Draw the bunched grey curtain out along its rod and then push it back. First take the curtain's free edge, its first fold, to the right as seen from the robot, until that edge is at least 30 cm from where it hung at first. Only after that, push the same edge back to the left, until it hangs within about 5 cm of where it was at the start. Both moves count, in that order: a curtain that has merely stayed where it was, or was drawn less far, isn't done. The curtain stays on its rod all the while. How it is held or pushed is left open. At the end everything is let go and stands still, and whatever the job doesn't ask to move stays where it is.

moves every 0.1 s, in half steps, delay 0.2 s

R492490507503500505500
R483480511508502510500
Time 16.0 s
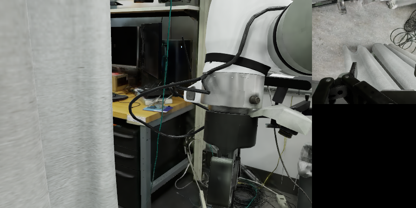C514 R522571346493598481464479409087e639465361

R473462521512502519500
R466452525515502524500
R460446532519504527500
R458446534521504527500
R456442533522504529500
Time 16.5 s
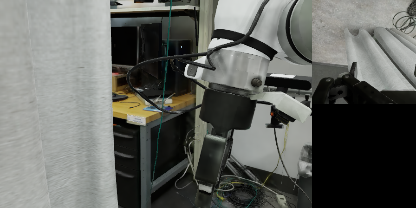C514 R514561351476597491466483407087e645468358

R456440533522504531500
R456442533520504529500
R456444533520504529500
R455442537520504529500
R456440533522504531500
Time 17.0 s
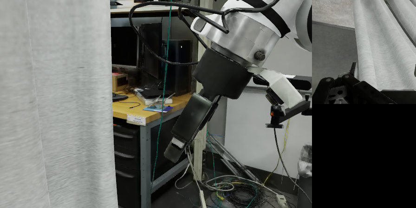C514 R501545360450586509467491406087e650472351

R456442533520504529500
R456444533520504529500
R465454527515504524500
R473466519513502517500
R488486508507500508500
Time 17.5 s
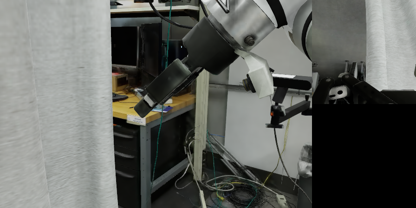C514 R491531368432569524466498406087e649473343

R495496503
hold
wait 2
R483502504502502502500
R467500511503502507500
R451500520503502507500
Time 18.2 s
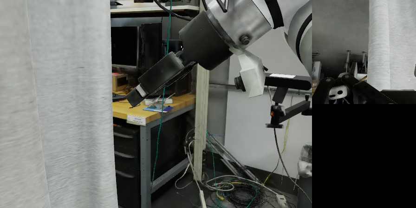C514 R488528369428564527465500406087e645473339

R450500522503500507500
R458498515503500507500
R469498512503500507500
R482498506
R484498507
